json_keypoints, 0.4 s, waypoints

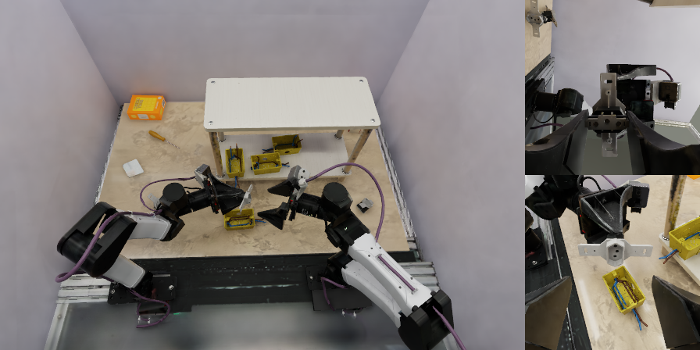R 181 -84 231, 38 92 -9, 90 -39 -17, 85. L 219 -5 200, 31 -95 0, 24 8 97, 39. Camera -166 -26 983, 50 -6 -87, -7 -100 3
{"right": {"points": [135.1, -194.2, 241.6, 133.5, -63.3, 240.2, 228.5, -104.5, 222.3]}, "left": {"points": [181.3, 108.6, 199.7, 226.2, -2.9, 228.3, 211.9, -7.7, 171.4]}}

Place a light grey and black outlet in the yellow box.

{"right": {"points": [147.3, -181.9, 244.7, 163.2, -58.7, 238.4, 222.5, -84.5, 226.7]}, "left": {"points": [181.5, 108.7, 199.8, 221.4, -4.5, 209.5, 216.7, -6.1, 190.1]}}
